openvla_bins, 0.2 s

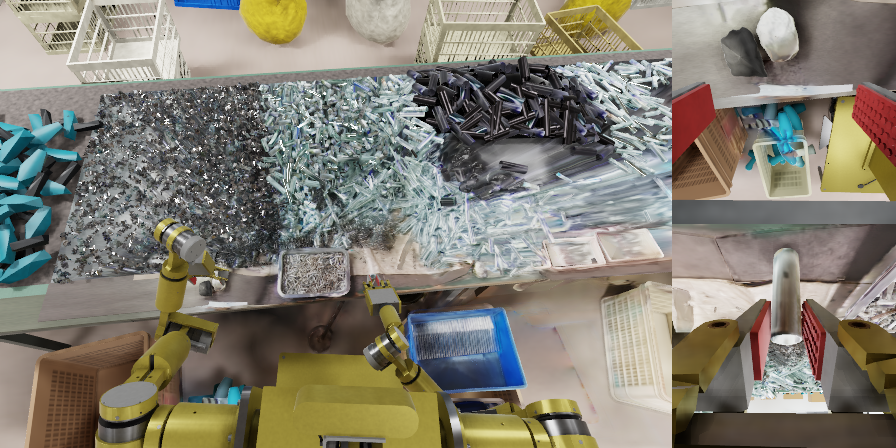R 129 192 1236, -9 -29 95, -100 7 -7, 21. L -410 189 1155, -2 50 87, 100 2 1, 83. Camera 1249, 1 -46 -89

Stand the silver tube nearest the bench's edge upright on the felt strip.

129 129 130 128 129 127 45 128 128 128 128 128 128 255
